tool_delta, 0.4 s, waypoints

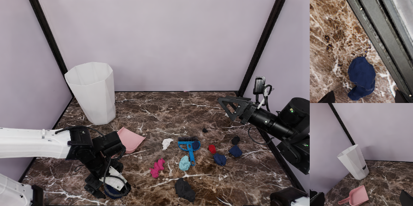R 233 347 417, -72 -9 69, 58 47 67, 95. L -169 612 249, 19 98 -12, -51 -1 -86, 75. Camera 676, -1 65 76, 100 1 0

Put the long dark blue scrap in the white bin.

R500500500500500500500 L492496553500500501499
